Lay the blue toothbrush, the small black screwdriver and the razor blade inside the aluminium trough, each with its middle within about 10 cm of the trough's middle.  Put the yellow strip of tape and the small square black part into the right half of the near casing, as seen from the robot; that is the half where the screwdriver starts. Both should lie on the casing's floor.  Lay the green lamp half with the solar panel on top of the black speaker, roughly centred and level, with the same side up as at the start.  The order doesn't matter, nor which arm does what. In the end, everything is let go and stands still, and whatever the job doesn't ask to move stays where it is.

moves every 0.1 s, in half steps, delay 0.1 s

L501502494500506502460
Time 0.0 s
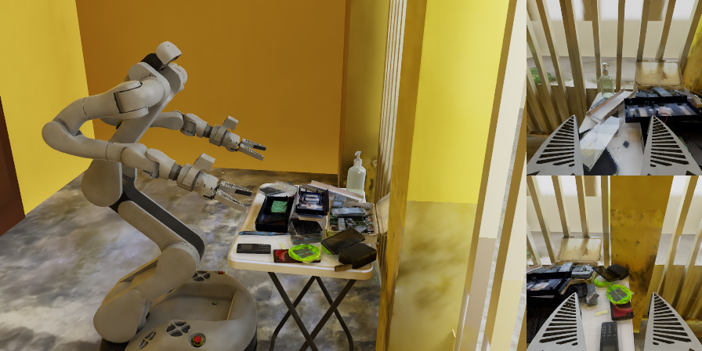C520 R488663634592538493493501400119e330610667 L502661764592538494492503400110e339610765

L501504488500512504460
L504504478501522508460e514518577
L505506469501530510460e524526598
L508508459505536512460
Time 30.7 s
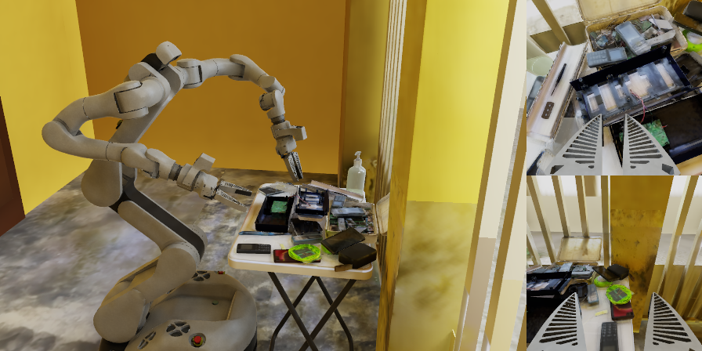C520 R488663634592538493493501400119e330610667 L531680726534593485457501410035e476563807

L417500394498486496500
L413502394498486498500
L438476388497488490500
L442472385497488488500
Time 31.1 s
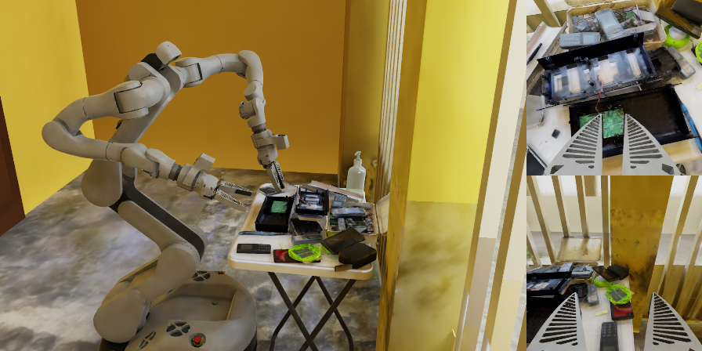C520 R488663634592538493493501400119e330610667 L514682706536592488469500405035e485555785

L428486391499488490500e528426300
L423492395501488492500e505446292
L421494394499490492500
L421500394499490494500
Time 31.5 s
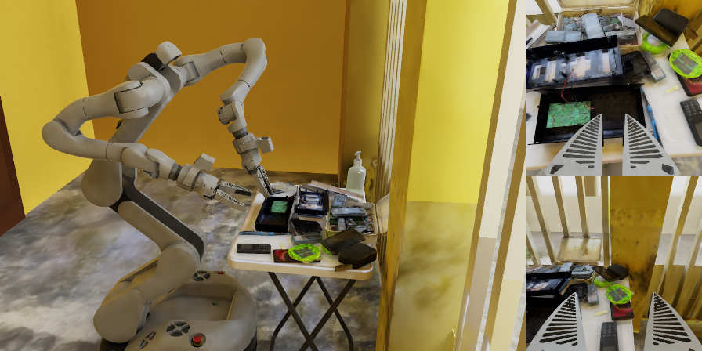C520 R488663634592538493493501400119e330610667 L499680685542590491479500402035e486547750

L420508404502488496500e453508336
L433526418502490496500
L445544435500492496500
L459562458
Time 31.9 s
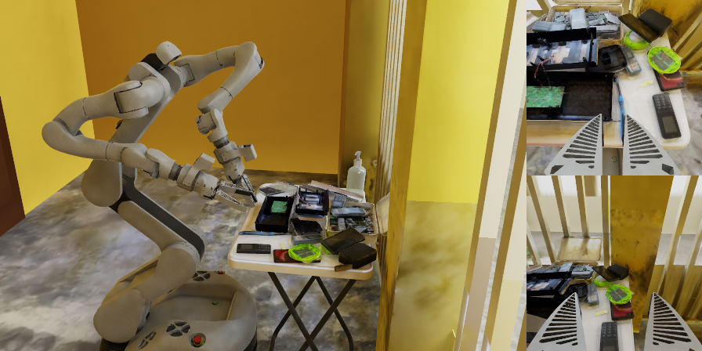C520 R488663634592538493493501400119e330610667 L489686670545589494487500401035e480552726

L469574475502496500500
L483562490
L487544493
L494522499e506526499
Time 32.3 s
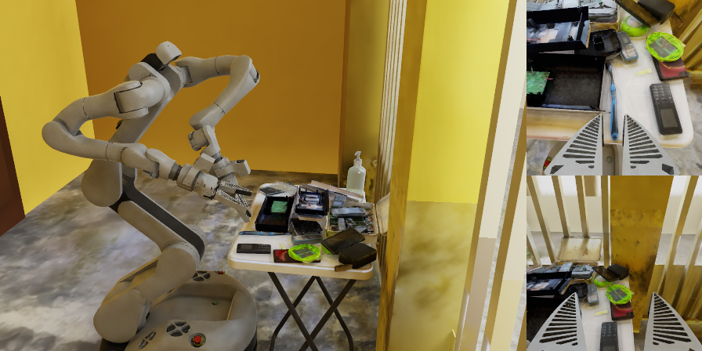C520 R488663634592538493493501400119e330610667 L486696668545589496489501401035e478560718

L496506498e507514505
hold
hold
hold
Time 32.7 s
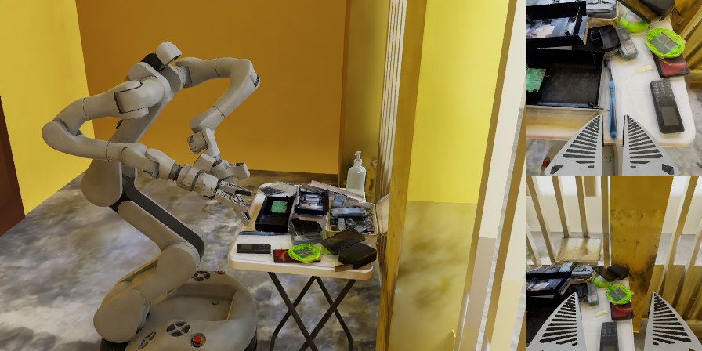C520 R488663634592538493493501400119e330610667 L486697668545589496489501401035e478564717

L504516502500496500500
L508534501500492500500
L506546499500492500500
L500550498
L498538498e504542500
